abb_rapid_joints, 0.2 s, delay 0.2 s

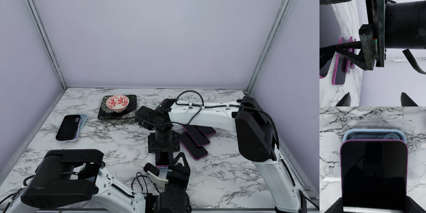R joints 59 129 108 -66 10 57, 254 -28 44, 18 -5 -98, 3 -100 5, 71. L joints -90 131 70 55 -76 -95, 159 -80 113, 97 -24 -1, 0 -2 100, 62. Camera -180 -1 645, 76 -1 -65, 0 -100 1
T_ROB_R: MoveAbsJ [59.5,129.3,107.8,-66.0,9.7,57.1], vmax, fine, tool0;
T_ROB_R: g_MoveTo 71.4;
T_ROB_L: MoveAbsJ [-90.4,130.9,69.7,54.9,-76.3,-95.0], vmax, fine, tool0;
T_ROB_L: g_MoveTo 61.9;

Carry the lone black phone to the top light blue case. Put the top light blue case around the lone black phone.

T_ROB_R: MoveAbsJ [59.4,130.5,107.2,-65.7,9.5,57.0], vmax, fine, tool0;
T_ROB_R: g_MoveTo 60.7;
